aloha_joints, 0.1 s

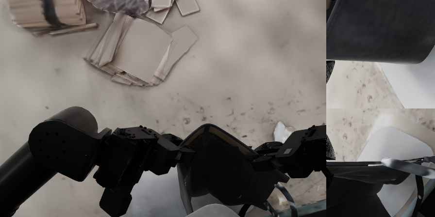R joints 28 -78 -36 -139 59 -69 25, 280 -218 231, 24 44 -86, -56 79 24, 6. L joints -57 28 -55 -112 -48 -66 -64, 337 -86 240, 13 -56 -82, 77 58 -27, 15. Camera 142 16 1103, 32 -8 -94, -24 -97 0
[-1.001, 0.480, -0.958, -1.957, -0.836, -1.150, -1.110, 0.16, 0.483, -1.362, -0.628, -2.425, 1.030, -1.205, 0.429, 0.07]

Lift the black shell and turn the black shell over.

[-1.239, 0.397, -1.108, -1.662, -0.568, -1.206, -1.214, 0.00, 0.467, -1.593, -0.495, -2.254, 1.089, -1.048, 0.109, 0.00]
